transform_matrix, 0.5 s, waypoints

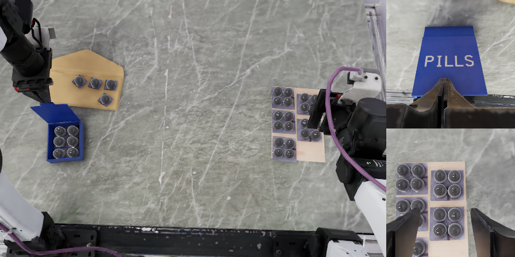R 323 -324 124, 86 -6 -51, -7 -100 0, 59. L 318 331 132, -3 -1 -100, 13 -99 1, 0. Camera 15 -10 833, 33 0 -94, 3 -100 1
right matrix: 0.510 -0.067 0.858 0.323 -0.037 -0.998 -0.056 -0.324 0.859 -0.003 -0.511 0.124; gripper: 0.059
left matrix: 0.991 0.127 -0.033 0.318 0.127 -0.992 -0.011 0.331 -0.034 0.007 -0.999 0.132; gripper: 0.000

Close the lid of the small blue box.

right matrix: 0.511 -0.065 0.857 0.324 -0.033 -0.998 -0.056 -0.324 0.859 0.000 -0.512 0.125; gripper: 0.058
left matrix: 0.990 0.130 -0.054 0.249 0.130 -0.992 -0.009 0.318 -0.055 0.002 -0.998 0.102
